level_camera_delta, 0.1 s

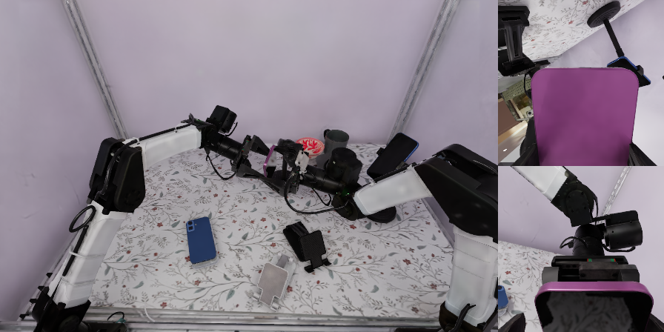R 51 446 537, -91 -7 40, 39 -43 81, 93. L 43 477 567, 90 31 -30, 41 -43 80, 71. Camera 668, -1 64 77, 100 2 0

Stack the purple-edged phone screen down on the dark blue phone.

R564501480493517502501 L495503499507502502485
